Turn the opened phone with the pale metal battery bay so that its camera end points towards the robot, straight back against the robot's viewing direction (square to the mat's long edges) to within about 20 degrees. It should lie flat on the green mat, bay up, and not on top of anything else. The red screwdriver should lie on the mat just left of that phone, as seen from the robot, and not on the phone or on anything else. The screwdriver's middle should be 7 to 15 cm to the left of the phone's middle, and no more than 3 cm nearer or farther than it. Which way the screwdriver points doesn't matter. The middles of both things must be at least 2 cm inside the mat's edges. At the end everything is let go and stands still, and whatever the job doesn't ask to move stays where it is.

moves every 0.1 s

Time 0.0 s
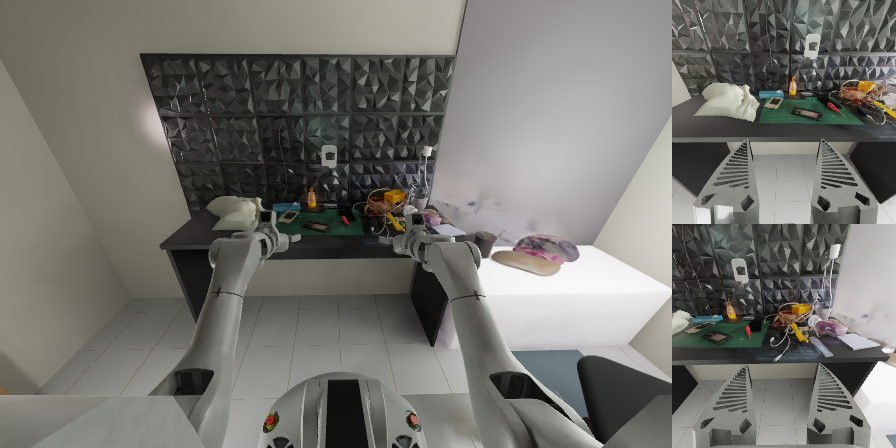C527 R559615439499543590600501501119e550594282 L449613440502544590600498499119e436593284 E500527

R499500496498499500460 L507501494498507503500 B500500502 E498502
R498501492497498499460 L513502487497513506500
R496500488495496498465 L518502479495521510500
R495500485494495498490 L523504473493526512500
R495499481492494498500 L520503472493528514500
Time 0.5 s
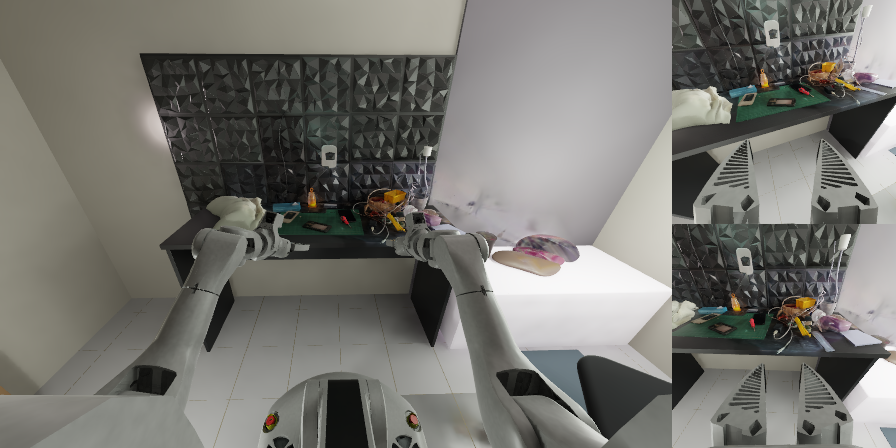C527 R557616433495551586600499506065e553594283 L461616430525554581593510465119e421587285 E500527

R493500478491493498500 L519500473493528515500
R493500475490492497500 L518500473493528515500
R493501472491491497500 L518498475494528514500
R497499483493495497500 L505496489497516508500
R497500480490494497500e579478521 L506494489497516508500
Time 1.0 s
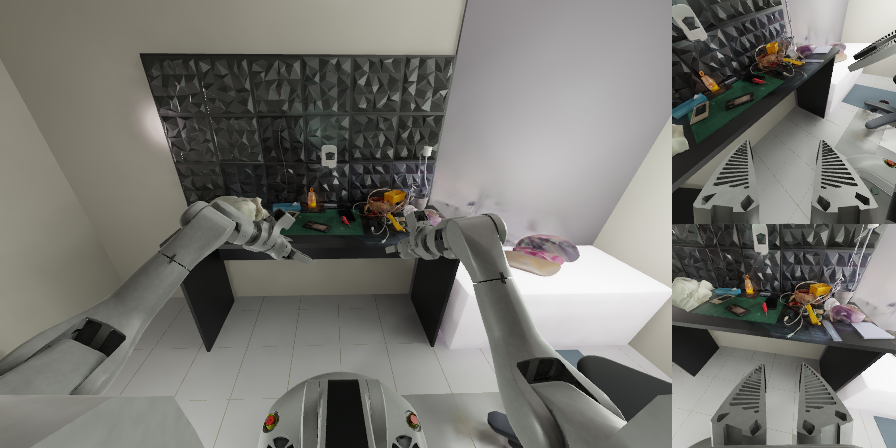C527 R553617423487562578598497519065e563592286 L472618417543569558566520427119e404568294 E500527

R490501469485491496500e598462529 L522501477494524511500
R500503456480489492500e613446534 L521496477494528514500
R505504443476487491500e611434536 L518492481495528514500
R511505435473487490500e603426536 L520490482496528513500
R518505431472487489500e594420535 L522491481495529512500
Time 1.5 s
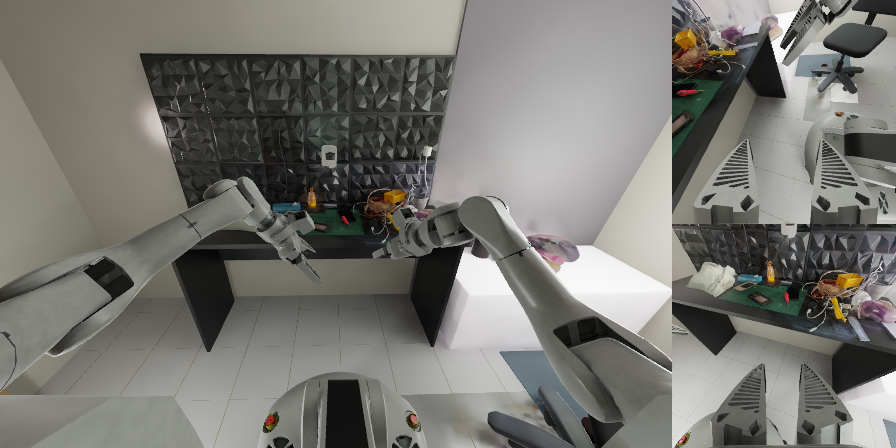C527 R541618415477571566594498534065e583583294 L485621401547585523517517403119e406548308 E500527

R525504433473489489500e581420531 L526492479495529512500e527453536
R531501439474492490500e567423527 L527492480495529512500e535448537
R534497451479495491500e552432521 L526487484496529512500
R532491467485497493500e536444516 L528487484496528511500
R524485490493499496500e520463510 L523485490497522509500
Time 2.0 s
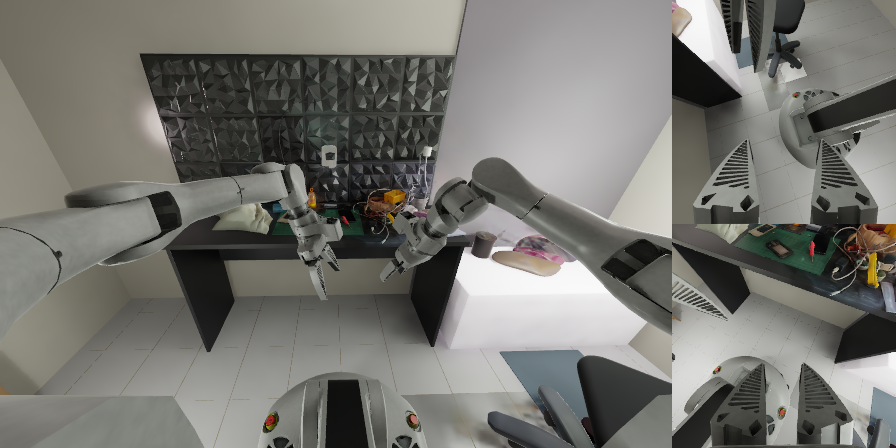C527 R545621394479590539588500547065e602561303 L497625387531595491466502406119e425525324 E500527

R509488499498499498500 L518484497499517507500e554454513
R501494499 L512487502501509503500
L508489506502503500500
L502496503
R500501498
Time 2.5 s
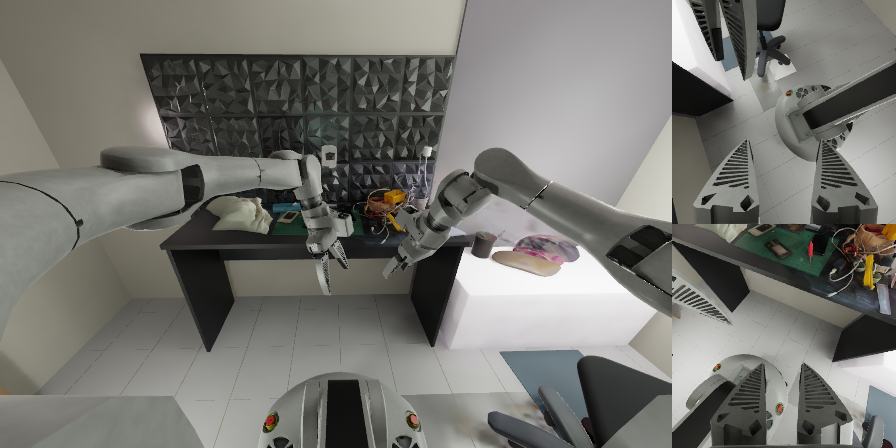C527 R546618394479590538588500548065e604557304 L501621387526596487456500410119e437515327 E500527

R500501498
hold
B505501500
B510502500
B515503500
B519504500
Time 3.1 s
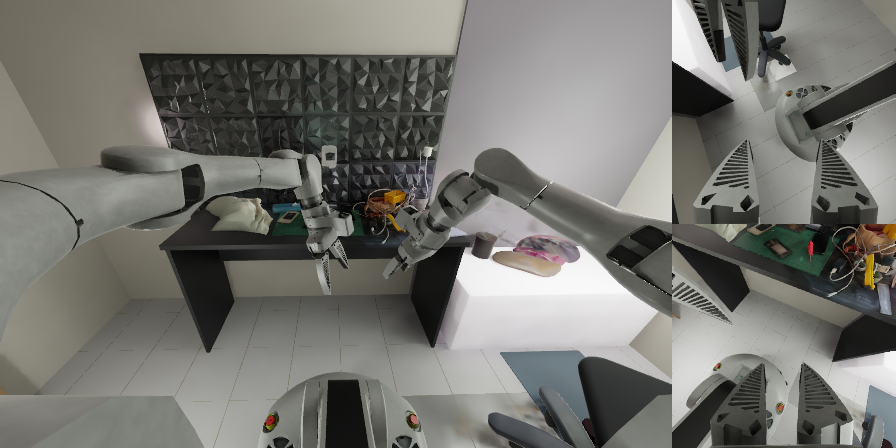C527 R546619393479590538588500548065e604557304 L501621386526596487456500410119e437515327 E500527

B520505500
B521506500
B521506500
B521506500
B521506500
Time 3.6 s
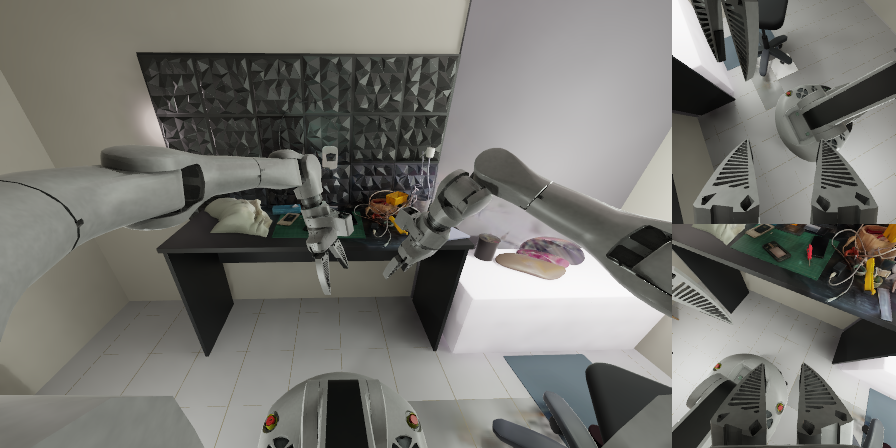C527 R546619393479590538588500548065e604557304 L501621386526596487456500410119e437515327 E500527

B521506500
B521506500
B521506500
B521506500
B521506500
